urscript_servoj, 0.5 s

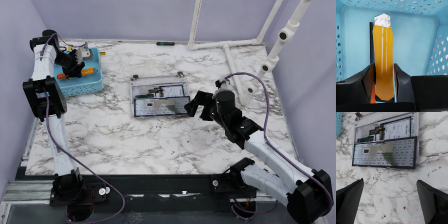R joints 26 49 31 -10 4 33, 265 -162 160, 82 33 -48, 10 -89 -45, 88. L joints 9 146 138 -69 34 81, 537 334 64, 26 -51 -82, -95 -28 -13, 32. Camera -190 24 964, 48 -8 -87, -9 -100 4
servoj([0.4507, 0.8504, 0.5328, -0.1679, 0.0690, 0.5690]) # right
rq_move(0) # right
servoj([0.1655, 2.5432, 2.4071, -1.2112, 0.5864, 1.4223]) # left
rq_move(162) # left

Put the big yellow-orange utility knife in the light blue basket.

servoj([0.1748, 2.6163, 2.4506, -1.2296, 0.5770, 1.4250]) # left
rq_move(206) # left
